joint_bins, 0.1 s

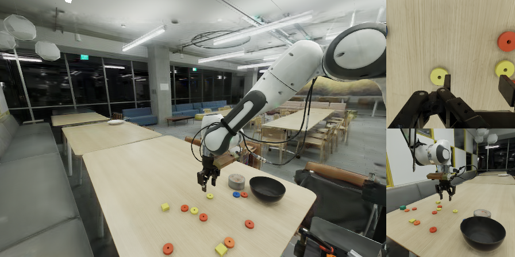R joints 4 20 1 -121 1 142 4, 580 60 100, 0 2 -100, 0 100 2, 61. Camera 168 558 547, 70 -68 -24, -70 -72 -1

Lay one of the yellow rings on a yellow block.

134 137 128 133 127 131 134 183
